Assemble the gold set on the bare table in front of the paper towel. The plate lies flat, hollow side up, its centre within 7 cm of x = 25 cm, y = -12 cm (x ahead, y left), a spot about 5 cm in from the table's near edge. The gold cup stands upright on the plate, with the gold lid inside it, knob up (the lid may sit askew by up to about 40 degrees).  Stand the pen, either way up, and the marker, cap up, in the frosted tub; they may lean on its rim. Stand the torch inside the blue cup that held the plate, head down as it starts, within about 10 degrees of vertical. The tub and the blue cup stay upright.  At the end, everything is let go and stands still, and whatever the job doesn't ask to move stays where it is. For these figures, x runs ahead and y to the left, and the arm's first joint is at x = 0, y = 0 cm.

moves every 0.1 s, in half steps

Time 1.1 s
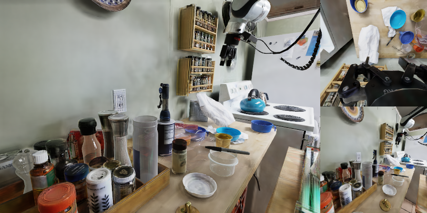C512 R592492483487598513431500428088e653419365

R517522495498492498460
R535544491498486498460
R565582483497474495460
R586608477495466493460
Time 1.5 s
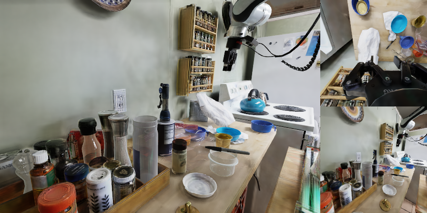C512 R596500482488599509437500423059e654419365

R604624472495460493460
R608630469498456491466
R611630468500454492476
R609628465500454492486
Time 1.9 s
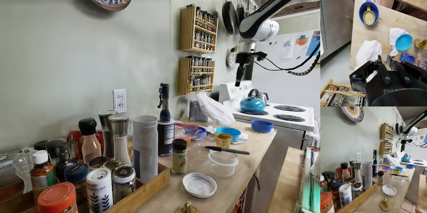C512 R612520478491600503454499411022e656419366

R607628465498454491500
R607628467498454491500
R608632471498452491500
R609636475498452491500
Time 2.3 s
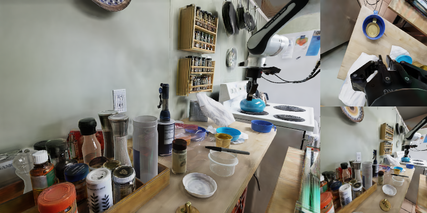C512 R626537472494600499472497404020e657420367

R606634479498454489500
R606632481496456489500
R591612486498462489500
R577592491498468489500
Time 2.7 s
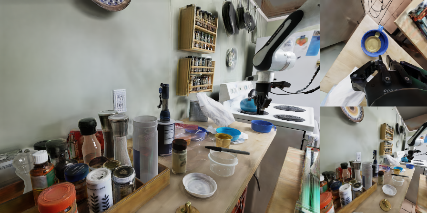C512 R642558467499600495495495400020e653420376

R547558499500480492500
R525532505501488496500
R510512510502494498500
R506504511
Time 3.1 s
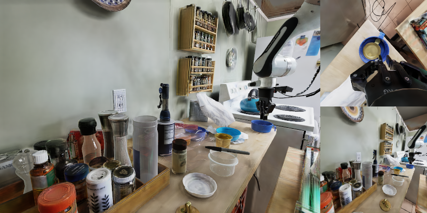C512 R646563466503600494501494400020e650420380

R504500511
R504500511
R502502509
R503502507
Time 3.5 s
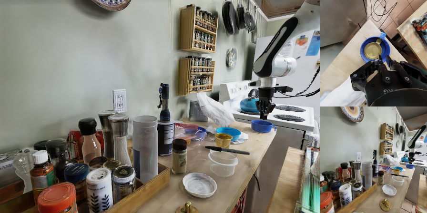C512 R646563467502600495502495400020e650420381

R503502505
hold
hold
hold
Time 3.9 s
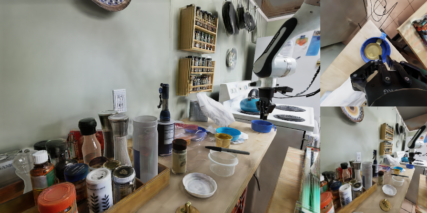C512 R646563467502600495502495400020e650420381

hold
hold
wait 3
R502514498500484502500
R507528497498466502500
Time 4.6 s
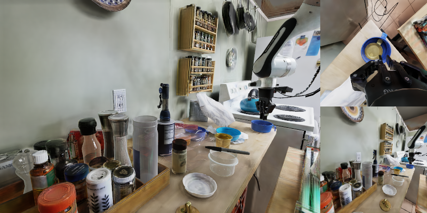C512 R646564467501600495506495400020e649421382

R509550498498462500500
R511566498500464498500
R509576496501476496500
R507580493499486496500
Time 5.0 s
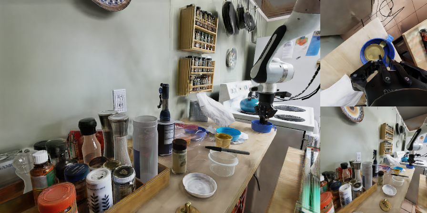C512 R648571468501600496522496403020e643422389

R504568493499492496500
R501556494499494496500
R499542496
R498534498
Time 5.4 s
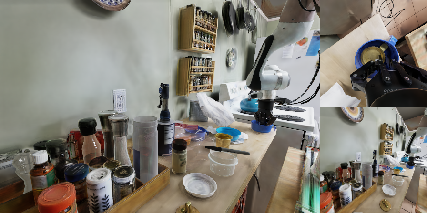C512 R648580466503600495525495403020e636425396

R500520502
R500500500
hold
hold
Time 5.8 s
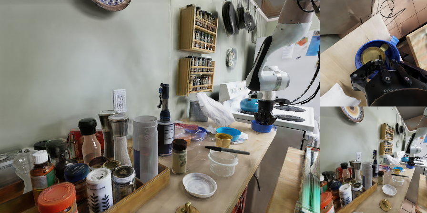C512 R648580467502600496525495403020e635426397

hold
R500500498500500500480
R500500498500500500480
R500500498500500500483
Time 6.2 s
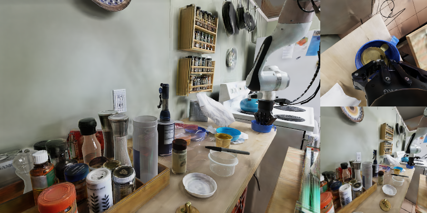C512 R648580467502600496525495403011e635426397

R500500498500500500489
R500500498500500500489
R500500498500500500489
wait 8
R503488495
R506474491
R506446491
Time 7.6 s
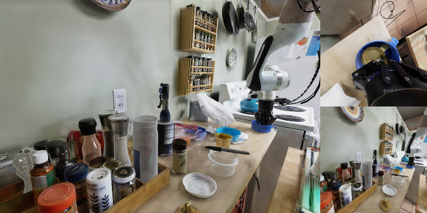C512 R649580467504600496526495404010e635426396

R500422488
R489390482499508504491
R480366476498510508492
R461380461504530509493
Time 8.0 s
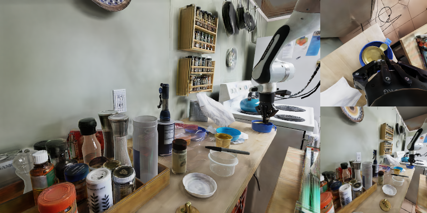C512 R650567467507600495524494403007e646421385

R449400449509550508493
R440438433511566504493
R435470419510574500493
R434490415511578498493
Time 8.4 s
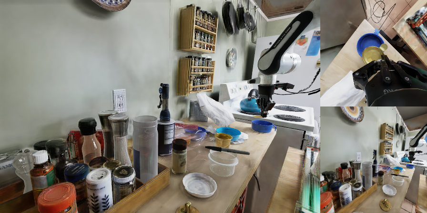C512 R642559461506600498493499400007e656420371

R435500417511578496493
R439502430515580497493
R441502441517580495493
R441500451517580495493
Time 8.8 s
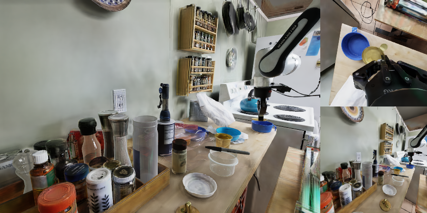C512 R632560452509600500454504411007e655419365

R439500457517580495493
R443502451516580493493
R444504444516580493493
R453516429516578493493
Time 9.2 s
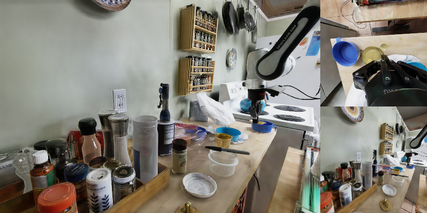C512 R622562445513599502424511436007e652419363

R462526419515576495493
R478550430513558497493
R492570447511542498493
R504576470506526499493
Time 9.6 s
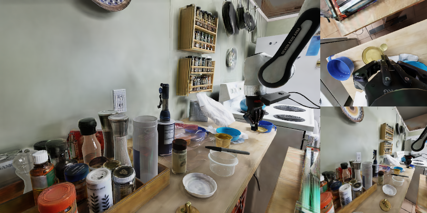C512 R617569435516599504410516459007e648419364

R509580487504514499493
R509568496500508498493
R506556499
R502536500
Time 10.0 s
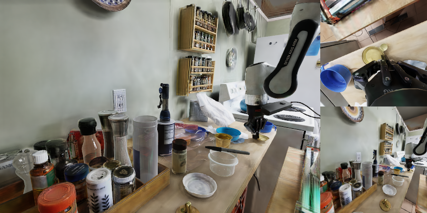C512 R618578433516599503409516463006e642419373

R499520506
R498508508
R500502508
R501502506502502500517
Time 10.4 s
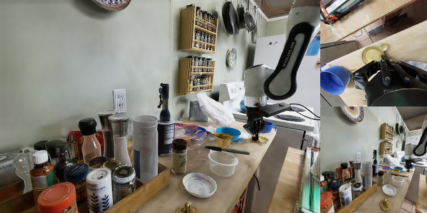C512 R618580433516599503409516463007e640420377

R501502506502502500517
R501502504502502500517
R502502502502502500507
hold
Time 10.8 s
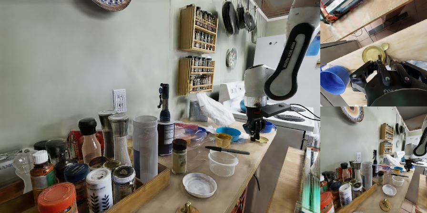C512 R618580434516599504408516464024e640420377

hold
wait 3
R500474500
R500448500
R485412501
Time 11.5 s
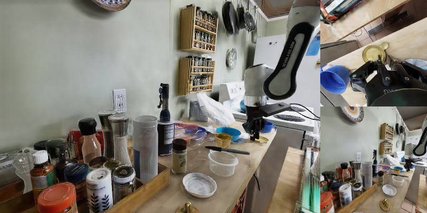C512 R618579434516599504408516465024e640420377

R473382503498496500500
R427382489497490504500
R389396473494486509500
R370420439491484513500
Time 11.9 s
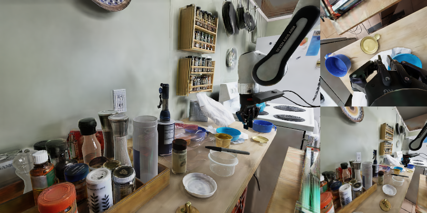C512 R606564436514599505408515463024e647419362

R364440415487482512500
R371452400485482511540
R378456396483482511540
R381456404483484511540
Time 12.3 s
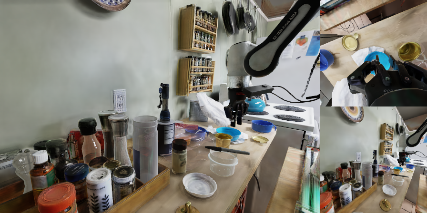C512 R586558424508600502412508454041e649419359

R381456414486486509540
R398460432486488507540
R416468444487492505533
R447482459487496503523
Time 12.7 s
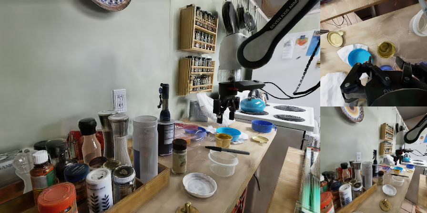C512 R571553417503600501414503448079e649419359

R472492470488498500514
R489498475490500500500
R495498476490500498500
R495496476490500500500
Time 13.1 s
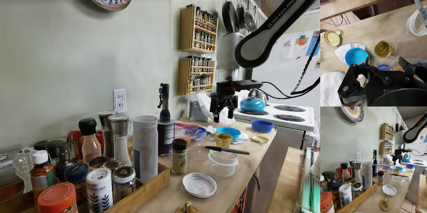C512 R569553416503600499415503448088e648419360

R495494476490500500500
R496494481492500500500
R498496487
R501498496
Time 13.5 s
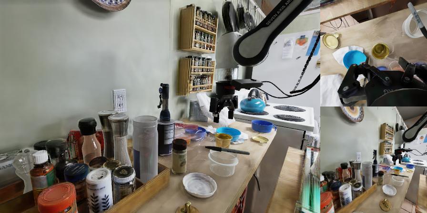C512 R568552413504600496414501449088e648419360

hold
hold
hold
hold
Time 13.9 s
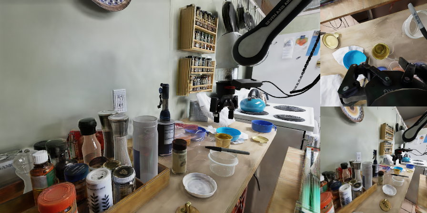C512 R569552413503600495414500448088e648419360

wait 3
R502524498
R505550497
R507578497
R506600499
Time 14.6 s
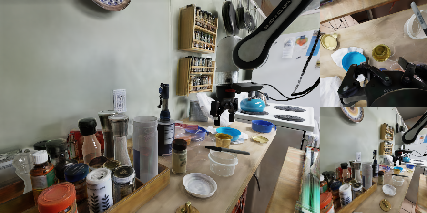C512 R569557413504600495414501448088e645419363

R504598501
R502586500
R497568504
R497554505
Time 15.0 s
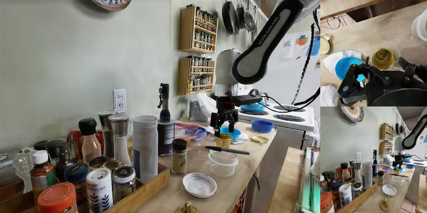C512 R570568412504600494414501448088e637419369

R497536505
R497522505
R497512505505498503500
R496506507505498503500
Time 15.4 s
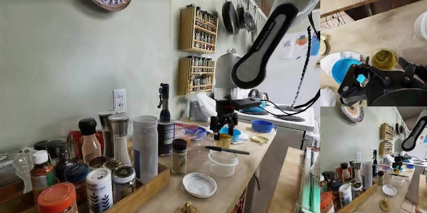C512 R570571413504600494414500449088e634420372

R499506504506498501460
R502504502504498501460
R504504501502500498460
R504502499502500498460
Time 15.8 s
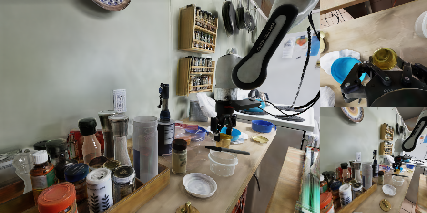C512 R569572413503600495415500447073e633420372

R504502499502502498460
R504502499500502500460
R504502499
R504502499
R504502499
R504502499
R504502499
R504502499
R504502499
R504502499
R504502499
R504502499
R504502499
R504502499
R504476499
R504452499
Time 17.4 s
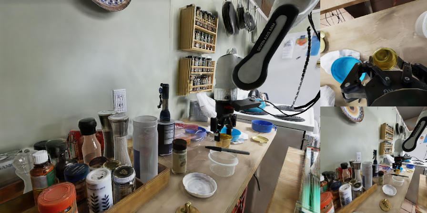C512 R569572413503600496415501447073e633420372

R504412499
R507376497
R533368509500506500490
R563374521500510502490
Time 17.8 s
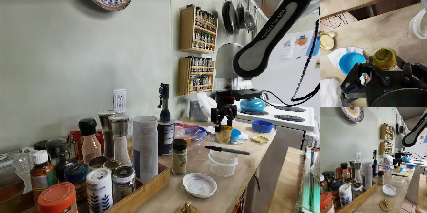C512 R570560415504600497414502448073e643419364

R603416537500516502490
R633454550498516502490
R644484564498518500490
R640498576498518500490
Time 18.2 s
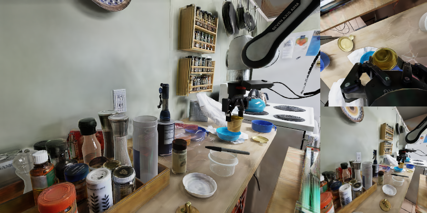C512 R585553423503600497410502456073e654420356

R640502576498516500490
R640502576498516502490
R644502556497516504490
R647502538499516504490
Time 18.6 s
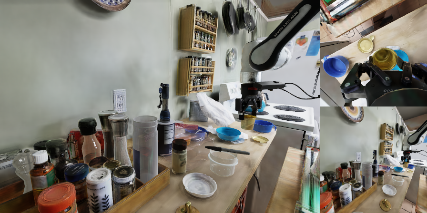C512 R609556436504600495406502467073e656420355

R626500514501512504490
R601496496501508504490
R555492489503504505490
R525488489
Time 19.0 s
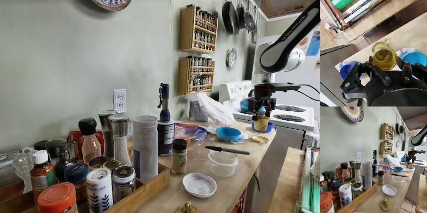C512 R625557437504600494404502473073e657421351

R506488491
R501488494
R501490496
R501490496
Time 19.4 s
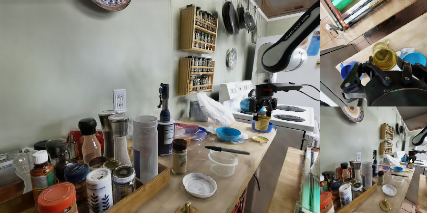C512 R625557437504600495404502473073e658421349

R501492496
R501492496
R501496496
R501498496
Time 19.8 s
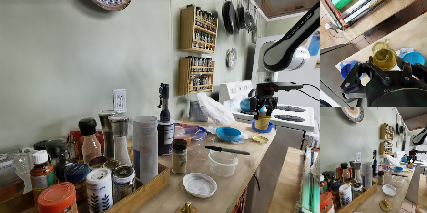C512 R625556437502600497404501472073e660422347

hold
hold
hold
hold
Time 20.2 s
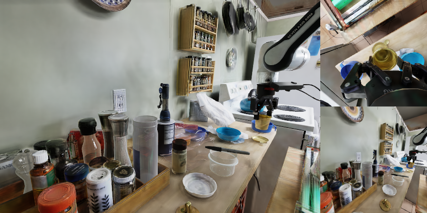C512 R625556436502600496404501472073e660422346

hold
R499524504
R497548505498500500490
R496568507
